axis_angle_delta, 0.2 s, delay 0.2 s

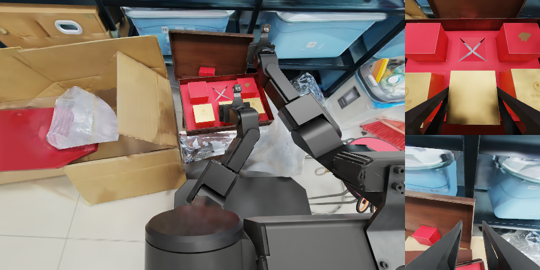R 714 -59 533, 93 0 -37, 1 -100 4, 37. L 451 60 442, 64 16 -75, 16 -98 -8, 80. Camera 69 194 1091, 38 -2 -93, -2 -100 2

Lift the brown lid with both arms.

right position: 0.8 -0.1 0.0; rotation: 0.52 0.25 -0.82 1.8; gripper: 3.7
left position: -0.1 -0.1 -0.1; rotation: 0.04 0.66 0.75 0.6; gripper: 7.8
